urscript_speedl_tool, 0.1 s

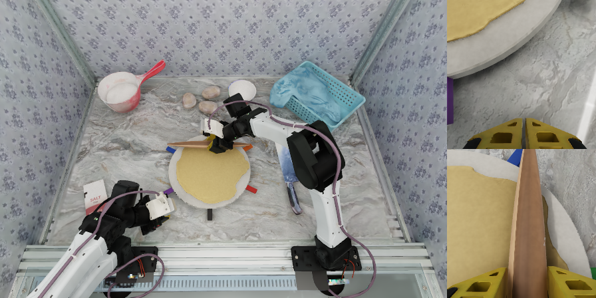R -54 802 491, -71 71 2, -2 -6 100, 28. L -189 828 248, 56 76 33, 38 11 -92, 0. Camera 857, -1 86 50, 100 1 0

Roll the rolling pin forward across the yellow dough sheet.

speedl(in_tool([0.029, 0.006, -0.034, 0.00, 0.00, 0.00]), a=5) # right
rq_move(206) # right
speedl(in_tool([0.000, 0.000, 0.000, 0.02, 0.02, 0.00]), a=5) # left
rq_move(255) # left
